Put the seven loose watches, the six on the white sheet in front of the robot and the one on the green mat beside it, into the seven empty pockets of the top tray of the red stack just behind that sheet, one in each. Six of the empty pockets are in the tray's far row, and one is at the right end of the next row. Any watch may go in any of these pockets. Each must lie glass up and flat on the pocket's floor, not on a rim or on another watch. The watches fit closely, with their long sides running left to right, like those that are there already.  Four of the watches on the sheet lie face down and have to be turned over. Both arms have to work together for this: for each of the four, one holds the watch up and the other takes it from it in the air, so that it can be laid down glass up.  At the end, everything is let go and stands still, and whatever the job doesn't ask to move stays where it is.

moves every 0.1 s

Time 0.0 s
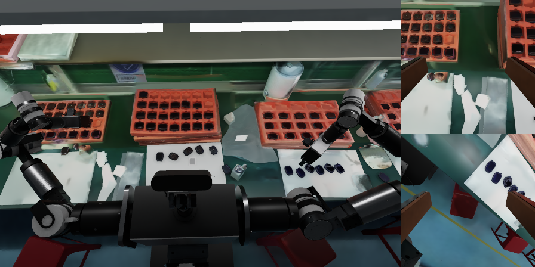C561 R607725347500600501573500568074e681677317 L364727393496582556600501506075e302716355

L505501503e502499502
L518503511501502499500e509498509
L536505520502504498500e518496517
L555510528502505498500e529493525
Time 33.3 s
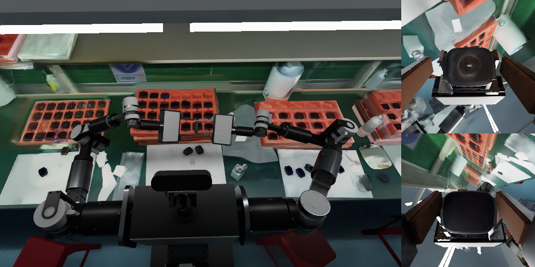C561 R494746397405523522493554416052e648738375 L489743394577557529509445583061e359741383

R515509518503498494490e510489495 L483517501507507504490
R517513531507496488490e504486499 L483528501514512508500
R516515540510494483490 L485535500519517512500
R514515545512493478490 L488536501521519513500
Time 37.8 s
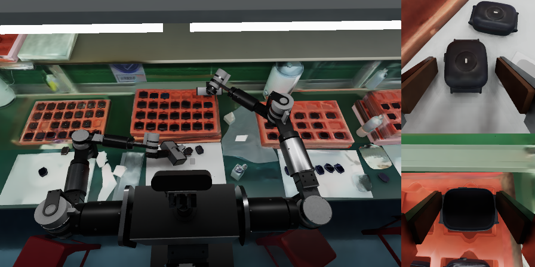C561 R510785483497579561600501504052e580712391 L479818398554573541560500420055e357748381

R500502499
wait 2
R500500499
R500499499
R500497499
R500495499
R501496500500501500490
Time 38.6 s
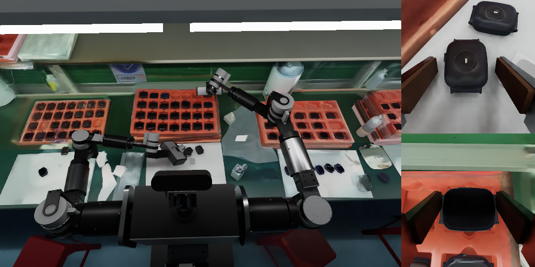C561 R510785483498580560600500504052e580711390 L479818398554573541560500420055e357748381

R501498500500502500490
R500501500
R500503500
R500503500
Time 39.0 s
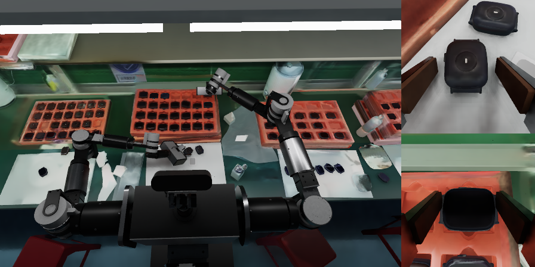C561 R510785483499580560600500503052e580711390 L479818398554573541560500420055e357748381

R500503500
R500504500
R500504500
R500503500
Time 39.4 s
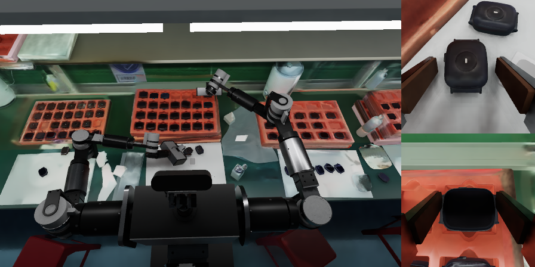C561 R510786483499580560600500503052e580712390 L479818398554573541560500420055e357748381

hold
hold
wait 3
R500500499
R500499499
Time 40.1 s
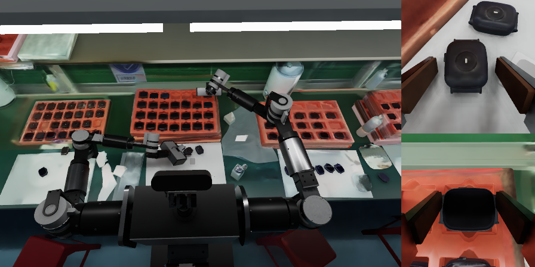C561 R510786483499580560600500502052e580712390 L479818398554573541560500420055e357748381

R500499500500500500514 L500500500500501500475
R500500500500500500510 L500500500500501500475
L500500500500500500490
L500500500500500500491
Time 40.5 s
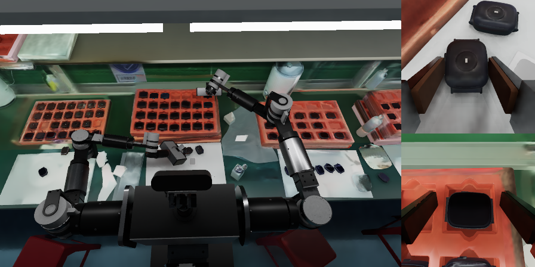C561 R510786483499580560600500502062e580712390 L479818398554573541559500420040e357748381

L500500499500500500491
hold
R500498500 L500497499
R500497499 L499494498
R500491495 L491487496497497498490
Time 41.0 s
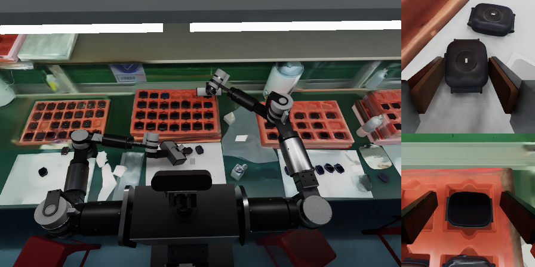C561 R510785482499580560600500502062e581711390 L479816397555573540560499420040e356747381

R499486492500500502500 L484481495493494497490
R497481485499500505500 L475476497486489495490
R497479479498499508500 L468472498481485493490
R496476473498499512500 L467472500478482492490
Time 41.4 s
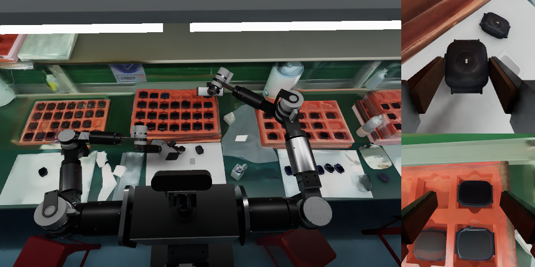C561 R509779475492581559600507503062e587707391 L469807395555577534570480432040e345744379

R496475467497499515500 L469472501475480492490
R495475464497498518500 L471473501475480492490
R494475462497498520500 L474473501475480491490e469503485
R494476460496499521500 L477473502475480491490e473505485
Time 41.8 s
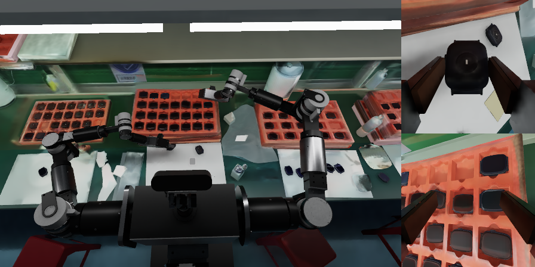C561 R505767457466578553593538504062e610704389 L456793394558579519581447475040e329742372

R494476459495498522500 L479474502475480491490
R494478460495498523500 L483472503475480491490
R493479460495498524500 L486472503475480492490
R493481459495498523500 L491471503475480492490
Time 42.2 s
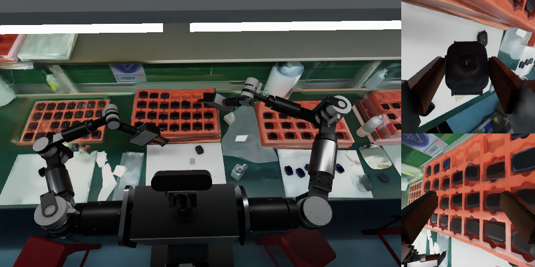C561 R502757439438564545573568503062e629709385 L449781395565575508572435523040e322743368

R493481459495498522500 L495469503475480491490
R492481459495498521500 L501469504475481491490
R491482458496499521500 L505469504475481492490
R490484460496499519500 L511470504476480492490
